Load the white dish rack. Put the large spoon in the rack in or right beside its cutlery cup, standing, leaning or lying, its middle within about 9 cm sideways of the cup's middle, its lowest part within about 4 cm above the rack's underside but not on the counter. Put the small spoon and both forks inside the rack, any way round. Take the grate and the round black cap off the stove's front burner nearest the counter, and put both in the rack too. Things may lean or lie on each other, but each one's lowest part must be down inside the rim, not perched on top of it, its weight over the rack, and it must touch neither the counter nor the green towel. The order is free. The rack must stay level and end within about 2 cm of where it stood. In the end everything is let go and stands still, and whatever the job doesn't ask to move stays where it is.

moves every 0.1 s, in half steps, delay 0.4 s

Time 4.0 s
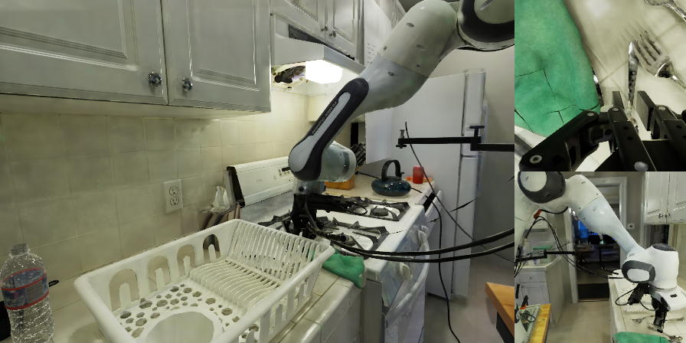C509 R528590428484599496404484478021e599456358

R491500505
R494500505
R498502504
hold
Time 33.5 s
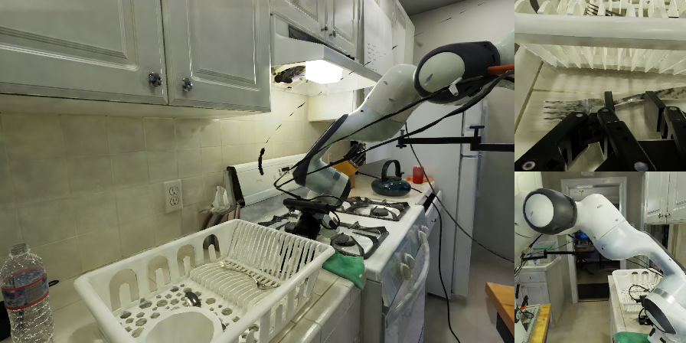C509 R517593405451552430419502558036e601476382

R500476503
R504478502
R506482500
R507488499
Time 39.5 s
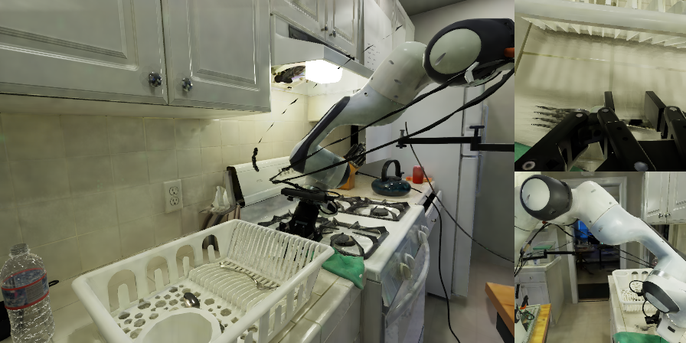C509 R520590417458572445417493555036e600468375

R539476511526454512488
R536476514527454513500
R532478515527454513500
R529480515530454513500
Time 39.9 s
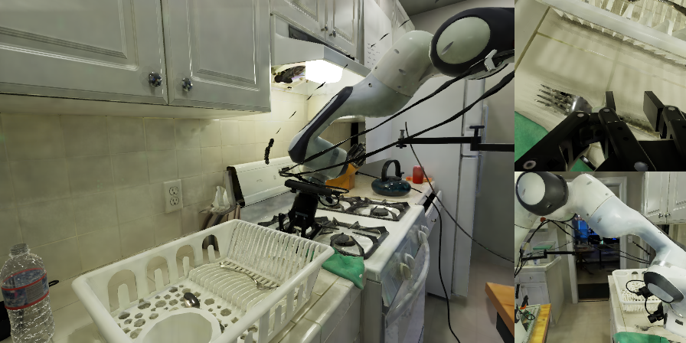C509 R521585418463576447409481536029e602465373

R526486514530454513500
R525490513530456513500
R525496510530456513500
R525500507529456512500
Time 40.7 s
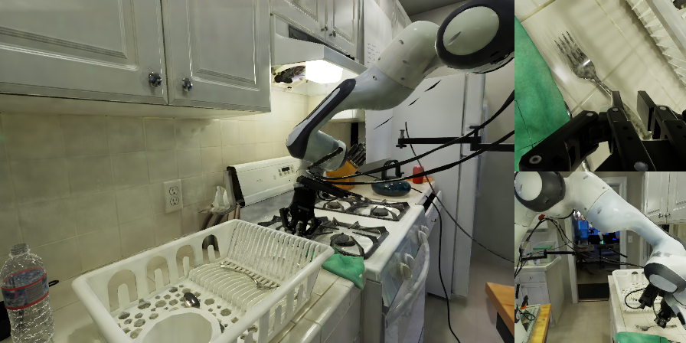C509 R524583423470584454409461488022e602462371

R524504500530454513500
R521504497530454513500
R519504494525462510500
R519502491519470507500
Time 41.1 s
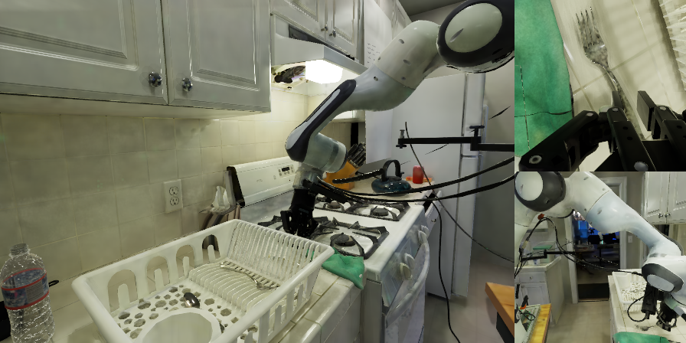C509 R524586424472587460418456463022e602462371

R519502491515476505500
R517504493515478505500
R517502493513482502500
R519496494508488501500
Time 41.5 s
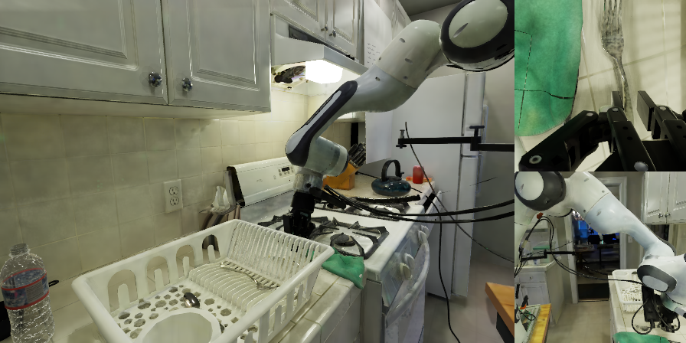C509 R524588424472590465431456443022e602461370

R519492497507492499500
R521488500504494499500
R521488500504496499500
R521488500503496497500
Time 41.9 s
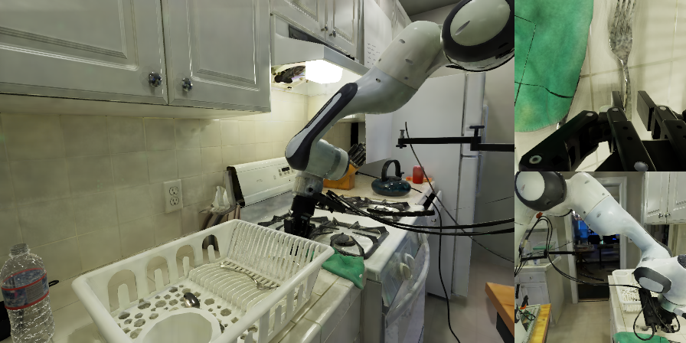C509 R523591423472590468438457435022e602461370

R521488500
R518488500
R514490501
R510494502
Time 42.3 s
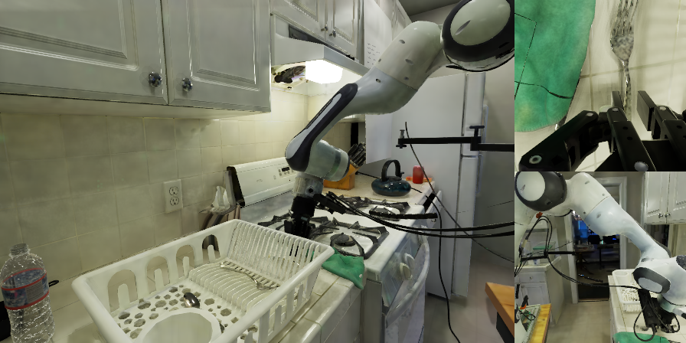C509 R523591423472591468439458433022e602461369

R507498502
R503502503
hold
R498504501
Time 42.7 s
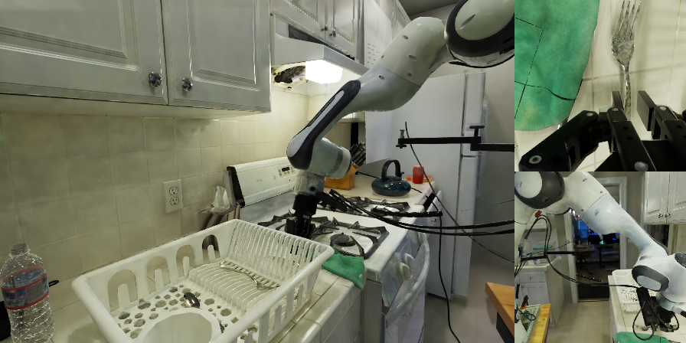C509 R525589423473591469440459432022e603459369

R496502501
R496502501
R496502501
R496502501
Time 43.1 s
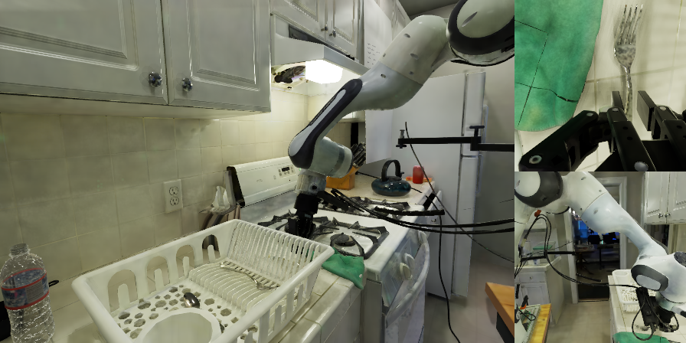C509 R526589423473591469439459432022e604459369

R496502501
R496502501
R496502501
R491514492495496504500
R488522486491494508500
R484528482488492511500
R484528485489494509500
R484524490491498508500
R481518493492500507500
R479514494495500507500
R479512497495500507500
R482510500497500505500
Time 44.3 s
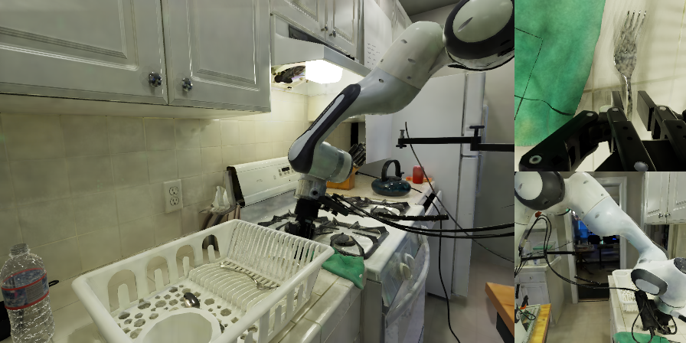C509 R526593420473590466442457431022e603460370

R483510502497502505500
R483512502497502505494
R484512500497502505494
R486512502497502505490
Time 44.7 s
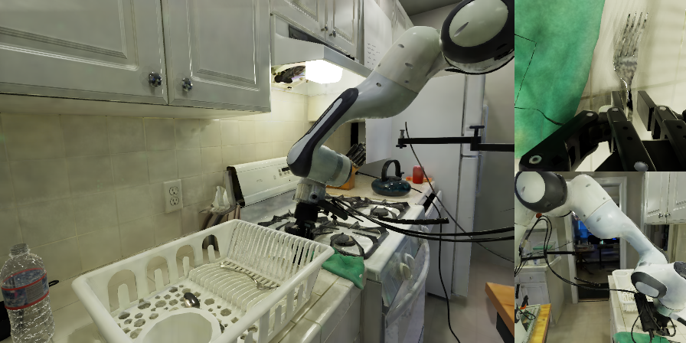C509 R525595419473590465443455431022e602462371

R486510502497500505500
R487510503497500505500
R486508505497502505500
R489508502
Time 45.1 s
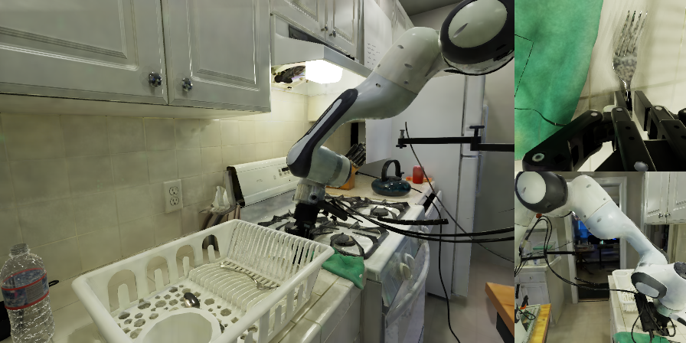C509 R524595418473589464443455431015e602462371

R493510501
R497510500498500501489
R499510498500498500489
R500508497500498500491
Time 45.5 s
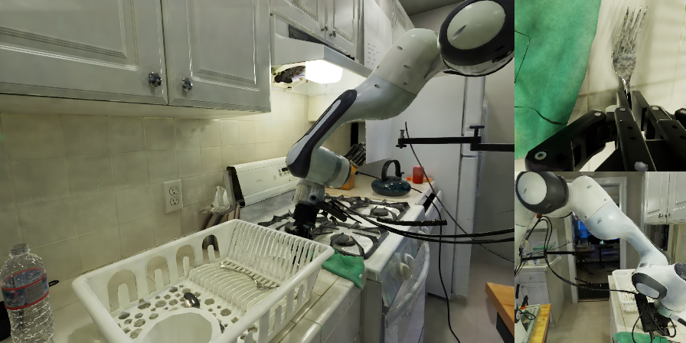C509 R523595419471589464444454432011e602463371

R500508497502500499493
R503508497502500499493
R503508497500500497493
R503508497
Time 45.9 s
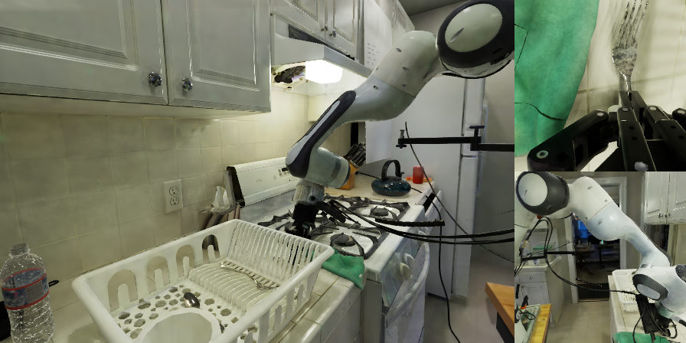C509 R522596419470588464444453432007e602463372

R503508497
R503508497
R503508497
R503508497
R503508497
R503508497
R503508497
R503508497
R511466509
R520424520
R524382527505500496493
R529344530508502493493
R527362519506502492493
R521352503506504489493
R516350491508504488493
R494358466509506486493
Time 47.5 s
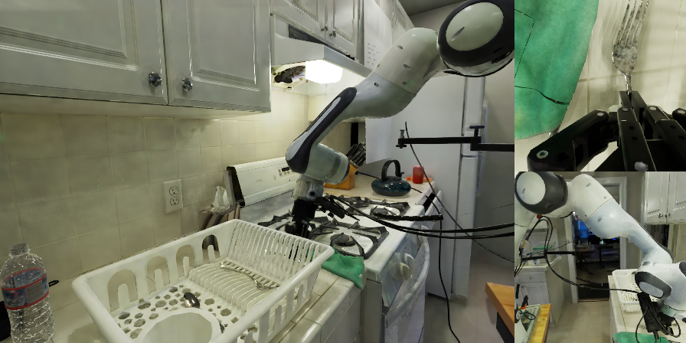C509 R522591422469588464445453431007e603462372

R473362442511506485493
R457398423509506486493
R452434415511506488493
R457464418511506488493
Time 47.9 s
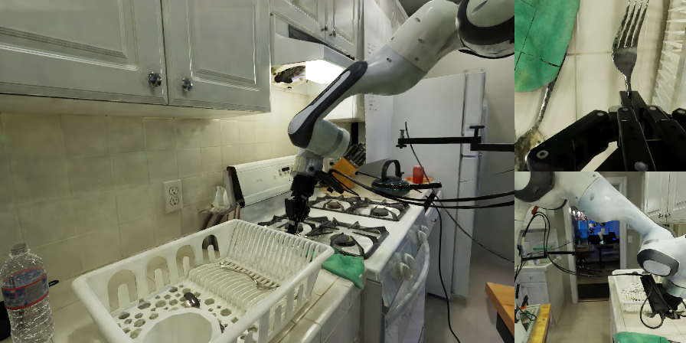C509 R522573425470590467444456430007e607454367

R462488427511508488493
R463500431512508489493
R463506434512508492493
R459514435513508494493
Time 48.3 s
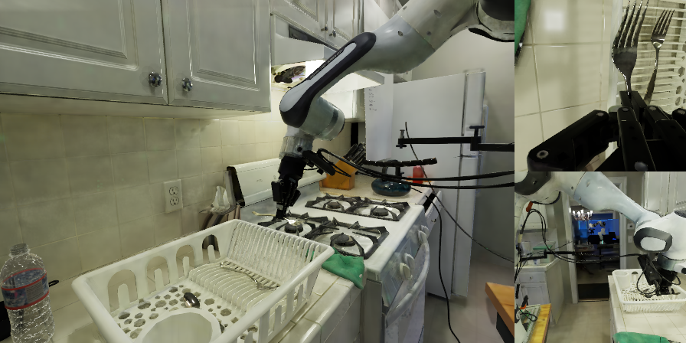C509 R512560416473592470442460429007e608450360

R456518438513508494493
R454520439513508494493
R453522440512508492493
R451522442513508494493
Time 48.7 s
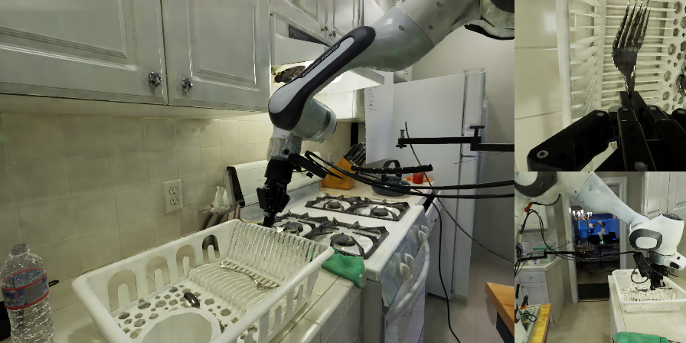C509 R503562405475593473441464428007e604450355

R448520444513508494493
R444520445512508495493
R440520446512508495493
R438522451513508497493
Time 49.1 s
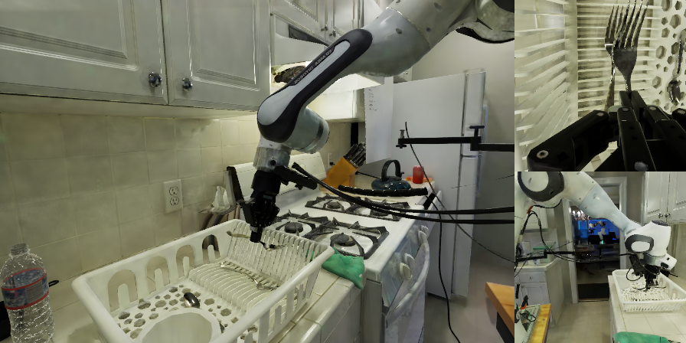C509 R495568394477594477439467428007e600452352

R438526453514508495493
R439530455514508495493
R443530459513508497493
R456518474511506498493
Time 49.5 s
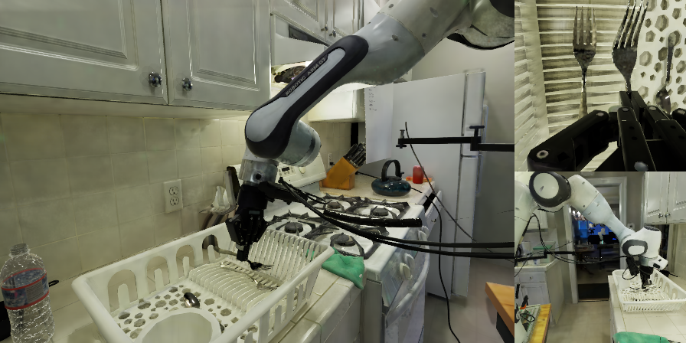C509 R487574384479596480437471428007e594455349

R468518491511506498493
R479514503511506498493
R484512509511506498493
R485510508510506499493
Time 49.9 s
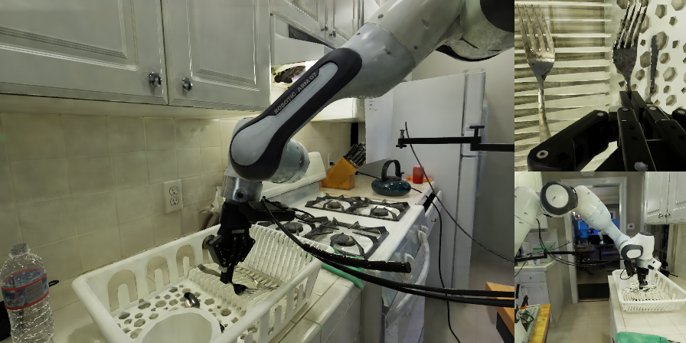C509 R479581375480597483436474428007e588461347

R487506506510506499493
R488500505510506499493
R490496504510504499493
R491494505510504499493
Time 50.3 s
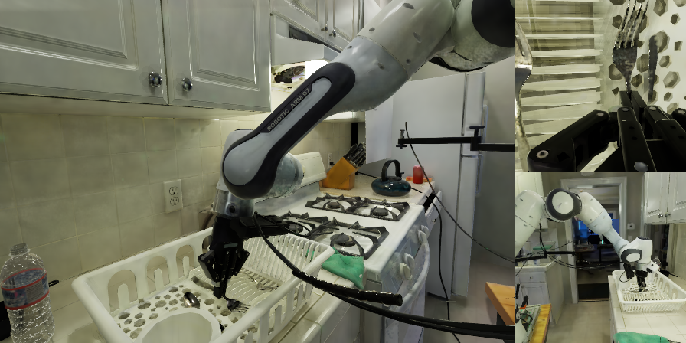C509 R476587373481597485435476428007e584465346

R491494505508504501493
R491494505507504499493
R492492507507504499493
R494490505507504499493
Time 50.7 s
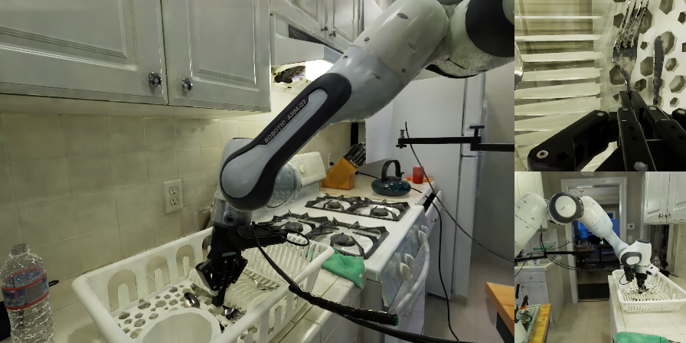C509 R475591372481597486435476428007e582467346

R497490505507504499493
R498492504507504499493
R498492504507504499493
R498492504504502499493
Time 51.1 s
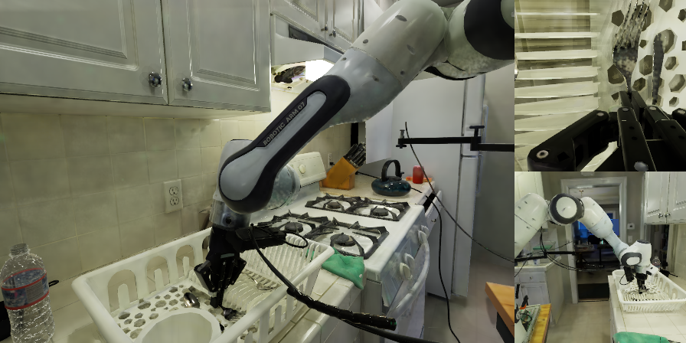C509 R474591372480597486435476428007e582468345

R501492504
R501492504
R501492504
R501492502
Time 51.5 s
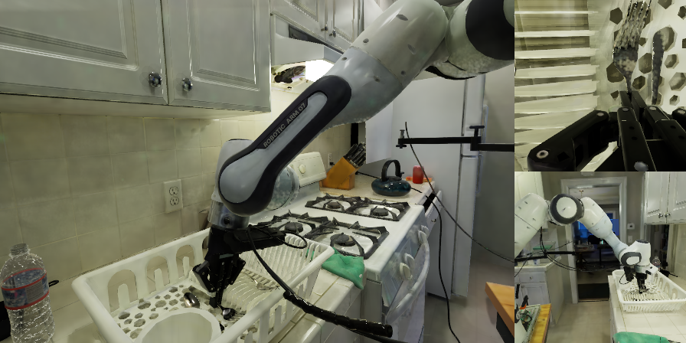C509 R474591372481597488434478428007e582468345

R502492499
R502494499
R503494497
R503496497
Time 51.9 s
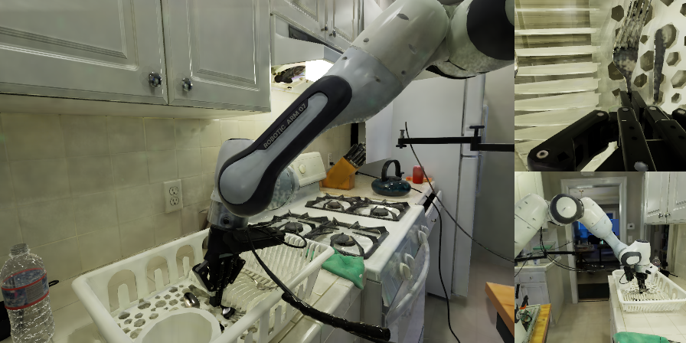C509 R474591373481598489433479428007e581468344

R503496497
R503496497
R503496497
R505496496
R505498496
R505498496
R505500496
R503500497
hold
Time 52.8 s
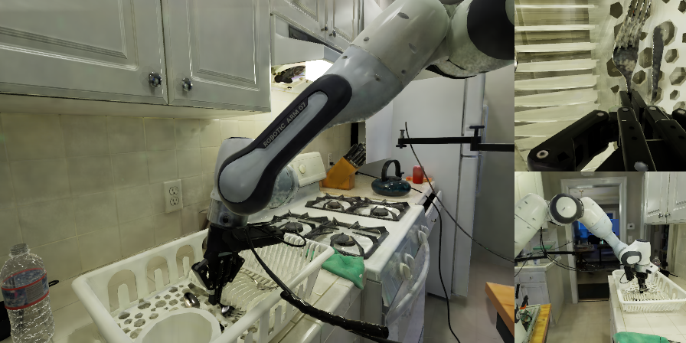C509 R473590373481598490433479428007e582468344

hold
hold
hold
R503500500500500500514
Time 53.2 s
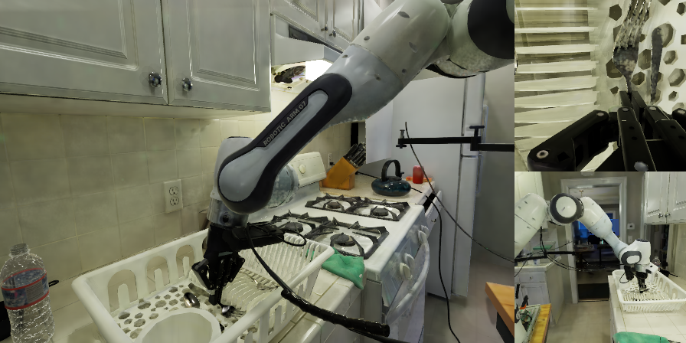C509 R474590373481598489433479428007e582468344

R503498500500500500514
R503496500500500500514
R503496500500500500506
R515456508500506500500
R526418517502510499500
R548398540500524497500
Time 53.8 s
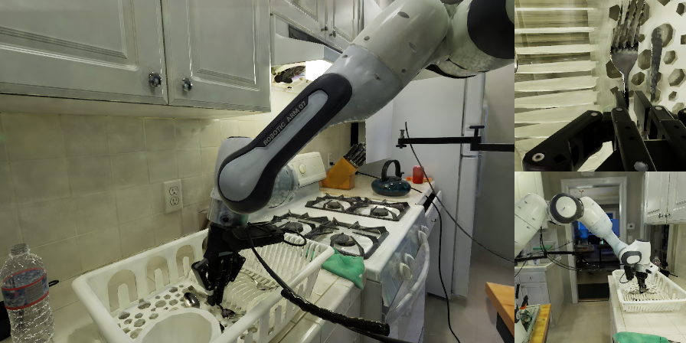C509 R474590373481598489433479429018e582468344

R570392561500534497500
R583412571499538496500
R585436569499536496500
R578456562499534496500
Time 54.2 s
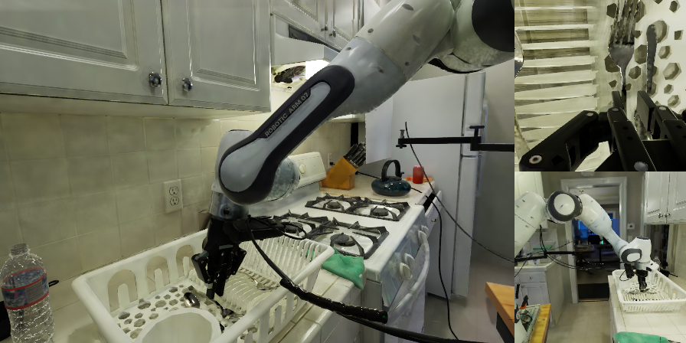C509 R474585374480597489432479430021e584465344

R573468559499532498500
R570472558499532498500
R566472560499530498500
R564472561499530498540
